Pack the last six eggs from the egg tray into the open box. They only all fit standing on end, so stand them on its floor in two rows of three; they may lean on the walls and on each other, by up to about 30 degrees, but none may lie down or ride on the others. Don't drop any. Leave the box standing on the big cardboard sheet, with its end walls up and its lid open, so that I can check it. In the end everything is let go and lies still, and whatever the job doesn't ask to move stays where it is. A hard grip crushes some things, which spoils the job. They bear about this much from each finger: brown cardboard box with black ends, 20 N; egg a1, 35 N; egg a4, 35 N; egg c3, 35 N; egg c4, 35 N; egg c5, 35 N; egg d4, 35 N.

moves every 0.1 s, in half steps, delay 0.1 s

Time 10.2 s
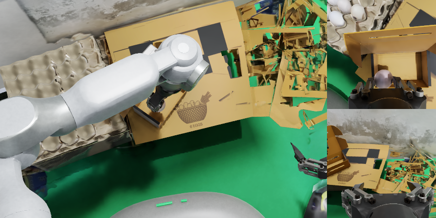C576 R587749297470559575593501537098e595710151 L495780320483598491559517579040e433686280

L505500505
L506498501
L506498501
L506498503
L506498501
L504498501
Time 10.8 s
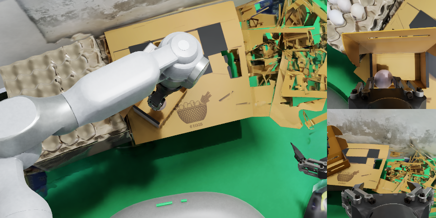C576 R587749297470559575593501537098e595710151 L495780321484598490557517580040e434686280

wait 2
L503526496
L501548492498500502500
L497542492
L494534497e514538488
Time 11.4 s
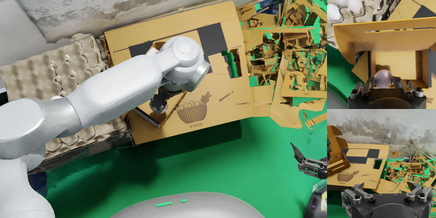C576 R587749297470559575593501537098e595710151 L496786319484598489557518580040e435690279

L496532499498500502500e514540486
L501534490
L500524498
L498514502500500502500
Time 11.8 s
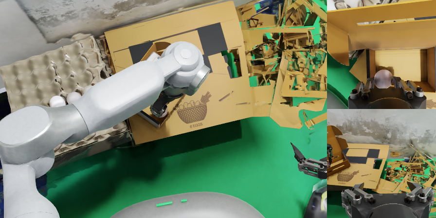C576 R587749297470559575593501537098e595710151 L496792319484598488557519580040e438695277

L498514498
L498514498
L496516497
L496514499
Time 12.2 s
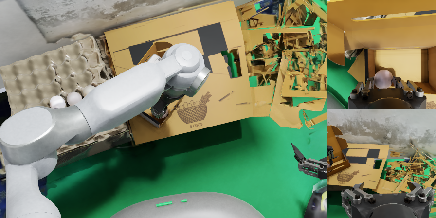C576 R587749297470559575593501537098e595710151 L497794319483598488557520580040e438696277

L498512500e505516493
L496512499e505516493
L501508496498500500514
hold
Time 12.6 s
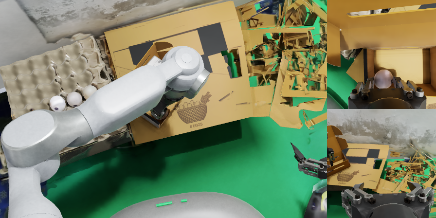C576 R587749297470559575593501537098e595710151 L496797319483598488557520580043e439699276

hold
L498502502500500500493
L498502502500500500491
L498502500500500500493
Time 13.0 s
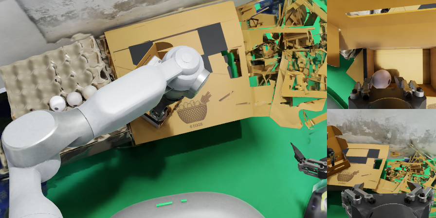C576 R587749297470559575593501537098e595710151 L496797319483598488557520580048e439699276

hold
hold
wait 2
L500488500
L500476500
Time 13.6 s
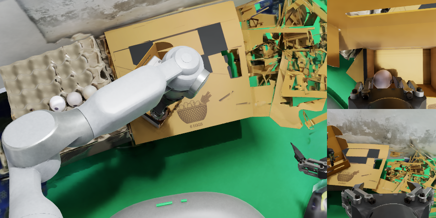C576 R587749297470559575593501537098e595710151 L496797319483598488557520579044e439698276

L500446502
L500424502
L497422506504504499508
L496430501505506495508
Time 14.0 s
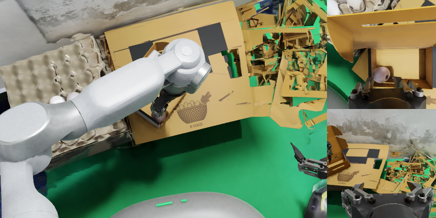C576 R587749297470559575593501537098e595710151 L497785319484598488558519579045e435691278

L483448477505506493506
L471460462505506491500
L467478449505508491500
L467488445505508491500
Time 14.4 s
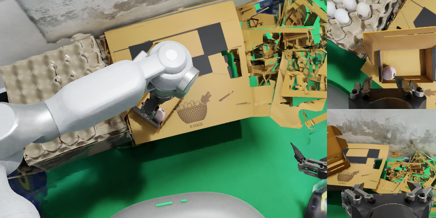C576 R587749297470559575593501537098e595710151 L492776314489599492562513578052e423686275

L464498442503508490500e427518445
L459502446505508491500e428522440
L454504455503508490500
L448502465503508490500
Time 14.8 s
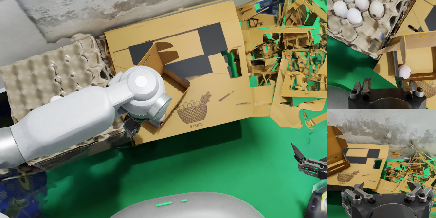C576 R587749297470559575593501537098e595710151 L483776304495600496566506575052e408687265

L440502482505506491500
L437502489505506491500
L437500501505506491500e449500432
L436500507503506490500e457502433
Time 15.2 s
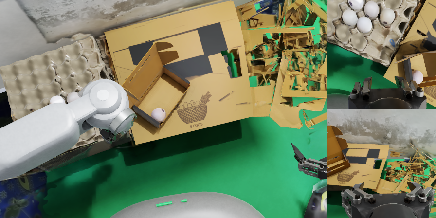C576 R587749297470559575593501537098e595710151 L471777302502600500570498571052e395685252

L437500516503504490500
L436498522505504491500
L436500525505504493500
L434502527505504493500
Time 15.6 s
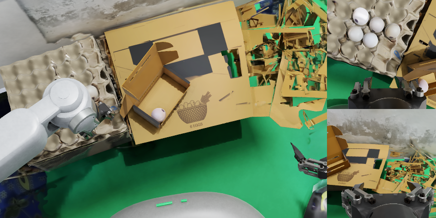C576 R587749297470559575593501537098e595710151 L458777305510599503573491567052e387684240

L435502529505504491500e482504457
L432502527503502492500e486510458
L435502529503502492495
L435502531505504491495
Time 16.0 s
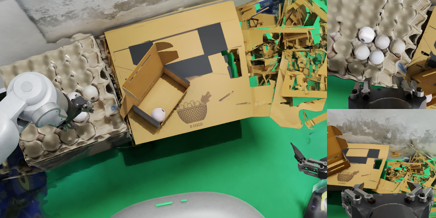C576 R587749297470559575593501537098e595710151 L446777311516598506576483563051e383683232

L433504529505504491500
L429506529503504492500
L457504518e500512488
L459504517502498498500e502514488
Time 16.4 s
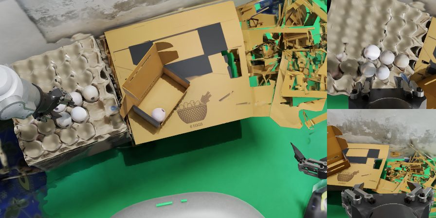C576 R587749297470559575593501537098e595710151 L434777316523597508577476559047e382682228

L465504517503502494500
L459504519503502494500
L470504510
L475504509502500500500
